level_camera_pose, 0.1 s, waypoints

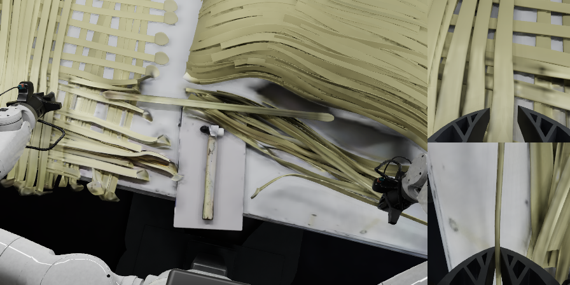R 475 1176 59, -13 97 -21, 34 24 91, 3. L -503 1193 391, 1 79 61, 100 0 -1, 35. Camera 1246, 0 98 20, 100 0 0
R619794265487597479534524591003 L374798348501579561600500499035

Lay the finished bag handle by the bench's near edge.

R619797265487597478534525591000 L374800349501580561600500499035
